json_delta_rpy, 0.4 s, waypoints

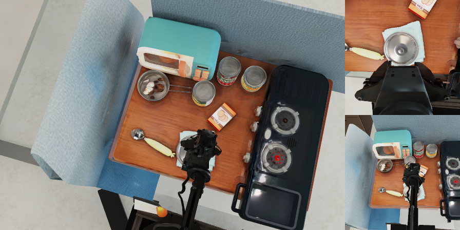R 263 16 124, 2 4 -100, 2 -100 -4, 39. Camera 147 46 1039, 20 6 -98, 28 -96 -1

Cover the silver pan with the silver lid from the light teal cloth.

{"arm": {"position": {"x": 0.7, "y": 7.8, "z": -82.8}, "rotation": {"roll": -1.9, "pitch": 0.5, "yaw": 4.0}, "grip": 0.75}}
